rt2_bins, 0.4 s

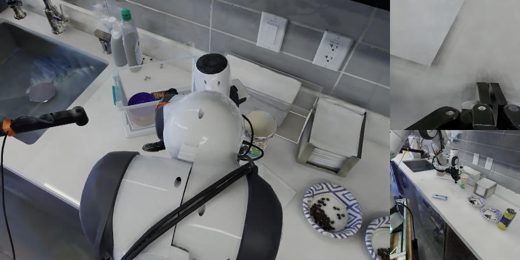R 598 375 14, 16 2 -99, -42 91 -5, 6. Camera 156 31 851, 40 40 -83, 71 -71 0

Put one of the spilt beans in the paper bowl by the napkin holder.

0 107 124 149 128 128 128 254
